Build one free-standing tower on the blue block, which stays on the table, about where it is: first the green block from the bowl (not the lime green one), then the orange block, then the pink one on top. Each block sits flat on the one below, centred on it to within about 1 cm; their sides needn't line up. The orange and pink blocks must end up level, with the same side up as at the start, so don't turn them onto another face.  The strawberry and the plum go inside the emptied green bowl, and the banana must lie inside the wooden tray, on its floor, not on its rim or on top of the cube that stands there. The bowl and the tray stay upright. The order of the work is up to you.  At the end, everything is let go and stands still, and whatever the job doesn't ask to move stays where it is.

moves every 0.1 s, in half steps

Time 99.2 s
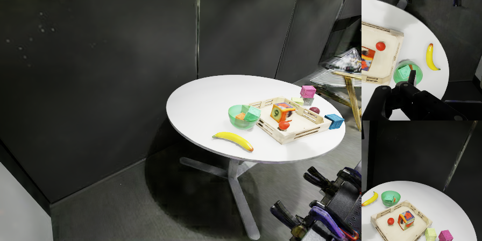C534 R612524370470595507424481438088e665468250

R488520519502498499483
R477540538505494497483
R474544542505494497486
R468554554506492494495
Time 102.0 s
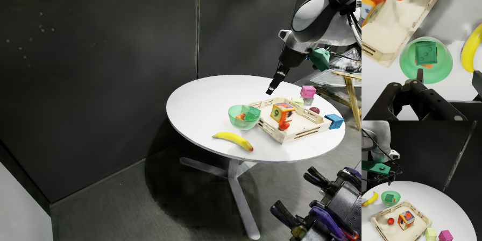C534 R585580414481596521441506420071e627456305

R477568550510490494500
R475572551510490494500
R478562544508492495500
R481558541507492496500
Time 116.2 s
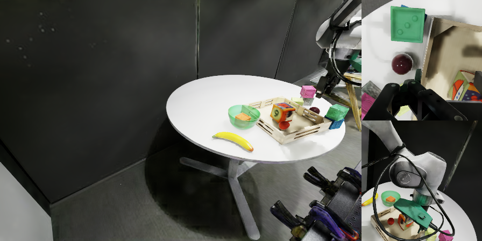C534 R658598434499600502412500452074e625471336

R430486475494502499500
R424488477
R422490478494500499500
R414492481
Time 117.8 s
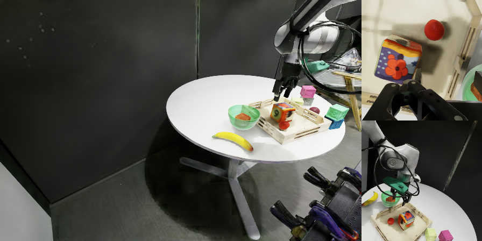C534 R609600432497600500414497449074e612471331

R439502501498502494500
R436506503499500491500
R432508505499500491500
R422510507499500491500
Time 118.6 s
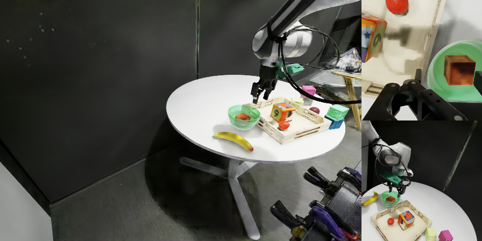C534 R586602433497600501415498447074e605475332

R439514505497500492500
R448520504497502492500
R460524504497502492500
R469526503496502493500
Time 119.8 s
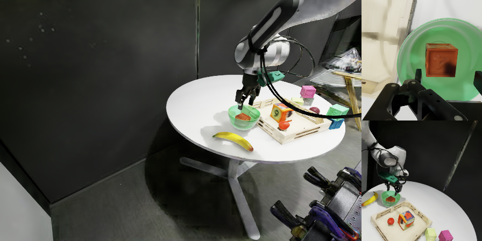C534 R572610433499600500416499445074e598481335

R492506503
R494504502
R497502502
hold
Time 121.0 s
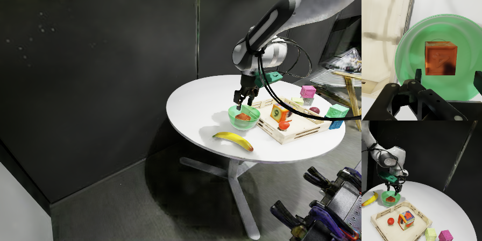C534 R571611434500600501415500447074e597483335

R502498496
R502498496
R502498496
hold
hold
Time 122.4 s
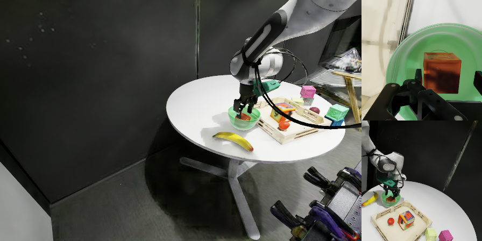C534 R572621431503600498416502446074e594487338

R491540515504498507500
R491536515504498507500
R490532514505498508500
R487532513504498510500
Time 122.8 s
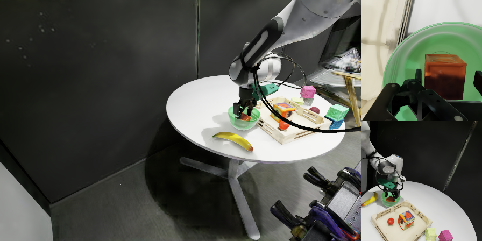C534 R572625432504600498416502445074e593490340

R489532512504498510500
R489530512503498508500
R490524514503498508500
R489518512503500508500
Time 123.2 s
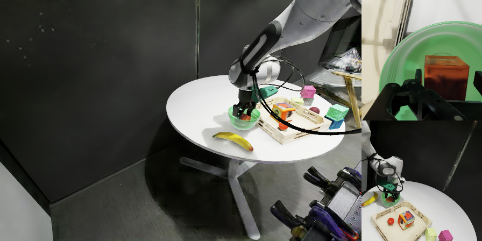C534 R572627432504600498417502445074e593491340

R489514512504500510500
R490512511504500510500
R490512511504500510500
R489512509504498510500
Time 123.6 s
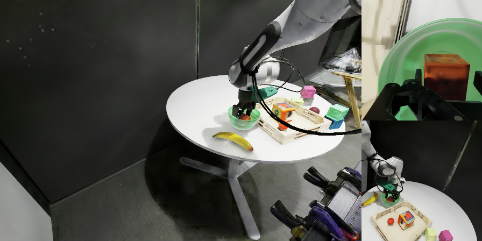C534 R571628432502600499416501445074e593492341

R493510507503498505500
R496508505
R497504502
hold
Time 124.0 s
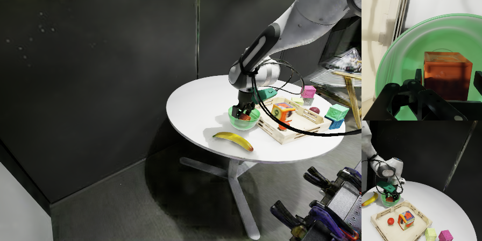C534 R571629433501600500417500445074e593492342

hold
hold
hold
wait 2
R502500499500500500460
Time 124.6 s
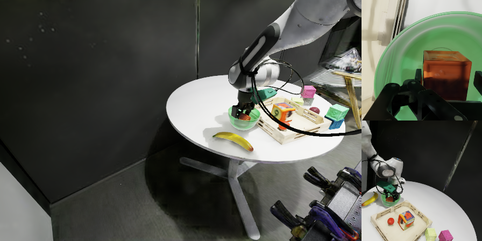C534 R570629433500600500417500445072e593492342

R502498499500500500460
R502498499500500500460
R502498499500500500468
R502498499500500500476
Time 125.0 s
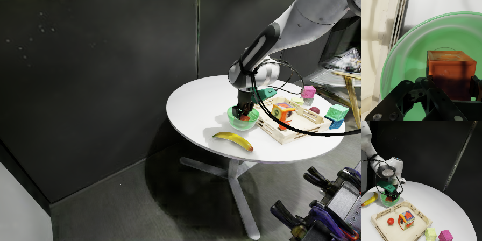C534 R570628434500600500417500445048e593492341

R502500496500500500481
R502500496500500500481
R502500496500500500481
R502466496
R502434496
R507388496498494501490
R511348491497488499490
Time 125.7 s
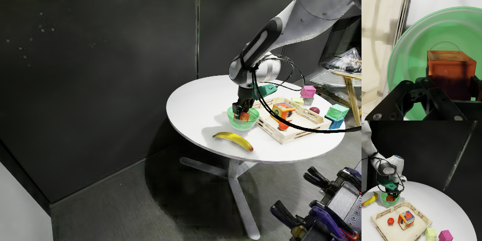C534 R570622435499600501417500444048e595489340

R539334483496476498490
R565334476496466498490
R587370469496464498490
R599406466496466498490
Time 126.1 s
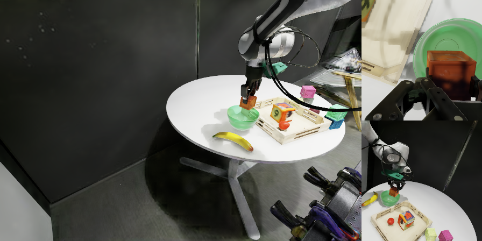C534 R577601436499600502427500432048e602478334

R604434466495468496490
R579458467495476496490
R578468470497476495490
R582470472498474497490
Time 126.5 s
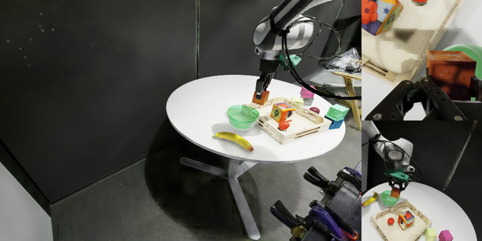C534 R589596434499600501436500423048e609473331

R593470475498470497490
R579472479499476498490
R582472479499476498490
R584476480499474498490
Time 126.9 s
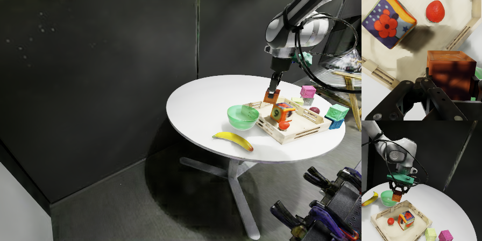C534 R601594433499600500446499416048e613470330

R592478480501472497490
R576480483501478497490
R579480483501478497490
R583478486502474499490
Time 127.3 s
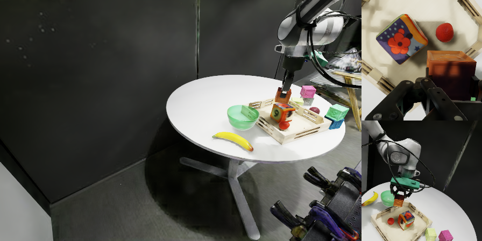C534 R613593432499600499456498410048e618468329

R592480485503472498490
R575480488503478498490
R580480488502478496490
R580480488502474496490
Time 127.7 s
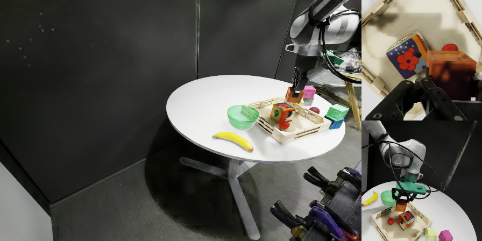C534 R625593431499600499467498406048e622467329

R590480488503470498490
R574480489503476498490
R578480489503478498490
R582478488503476498490
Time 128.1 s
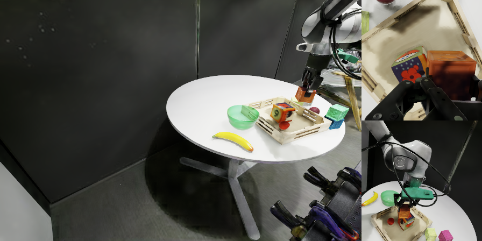C534 R636592430499600499478499402048e626466329

R590480488502472496490
R575480491502478496490
R578482489502476496490
R581482489502474499490
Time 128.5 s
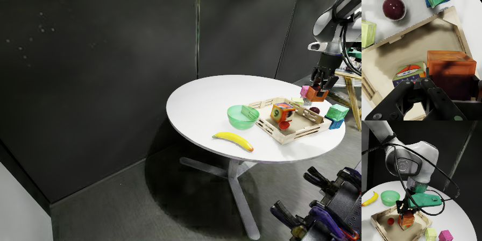C534 R648592429499600499490499401048e629466329

R590482488502470499490
R575482491502478499490
R576484493501478497490
R578486496501476497490
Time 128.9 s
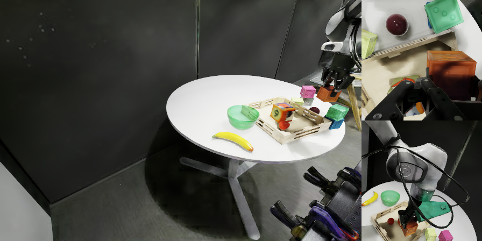C534 R660592427499600499502499400048e633466329

R581488497501474497490
R574488501501478497490
R565498502501480497490
R553506505501482497490
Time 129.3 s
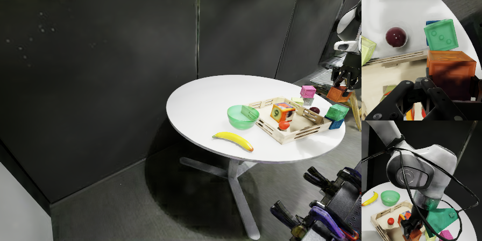C534 R671591426499600499513500401048e636466329

R543514508501486497490
R535516511501488497490
R530514514501490497490
R524510516502492499490
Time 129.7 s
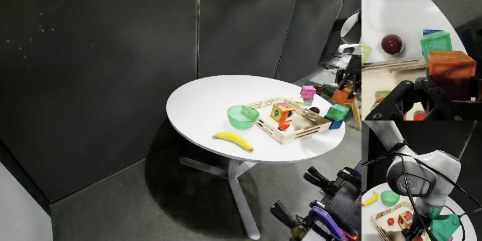C534 R676594425500600499519499402048e637467331

R520506516502494499490
R520506516503494501490
R520504516503494501490
R517504515
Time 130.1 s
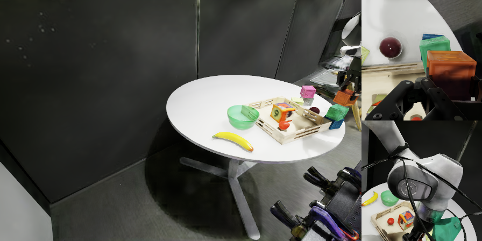C534 R679596425500600498522499403048e638468332

R512502516
R506500517
R503498517
R501496516
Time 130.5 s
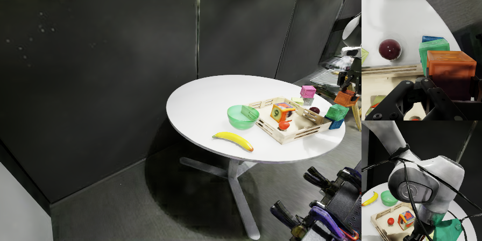C534 R680596425500600498523499403048e638469333

R502496515
R502494515
R503496512
R501498509
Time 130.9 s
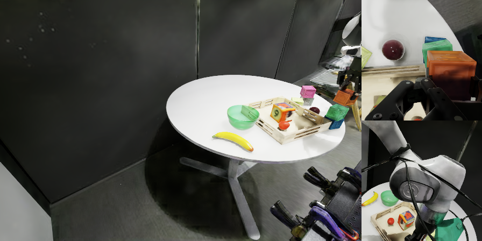C534 R680596426500600500523500403048e638469333

R500500504
hold
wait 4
R501514497
R501528497
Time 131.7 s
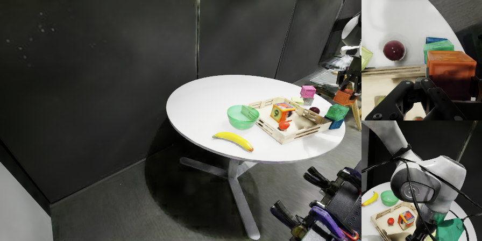C534 R680596427500600500523500403048e639470334

R501536497
R500538496
R500530496
R500522496
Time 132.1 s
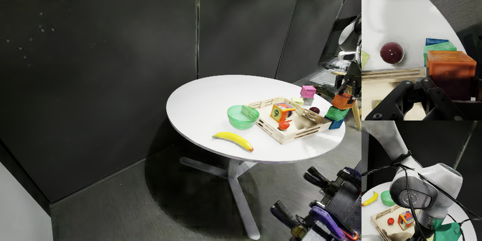C534 R680601427500600499523499403048e639471336

R500512496
R501506497
R498502497
hold
R498502497
hold
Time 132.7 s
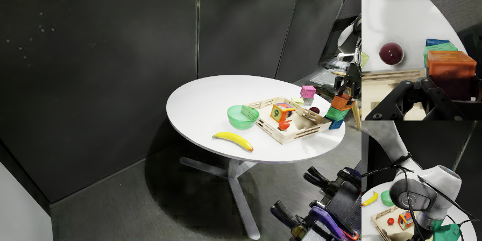C534 R680603427500600499523499403048e639472337

R500502496502498499526
R500502496500500500526
R498502494500500500526
R498500497500500500518
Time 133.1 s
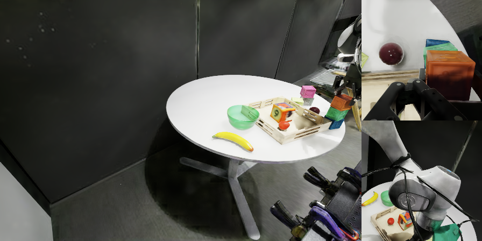C534 R680603427500600500523500403069e639472337

R498500497500500500509
hold
R499466498
R499432498
R496394512499504498500
